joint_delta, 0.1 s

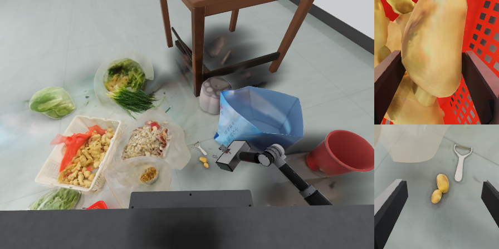R joints 104 -67 -125 -92 37 54 -19, 469 -147 286, 42 45 -79, 74 -67 1, 50. L joints -41 -64 112 -99 -10 41 -73, 85 452 73, -2 -15 -99, 72 -69 9, 36. Torso joints 178. Base. Camera 145 -3 1097, 53 1 -85, -1 -100 -3

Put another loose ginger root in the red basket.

R500500500500500500500499 L498501502505490495503514
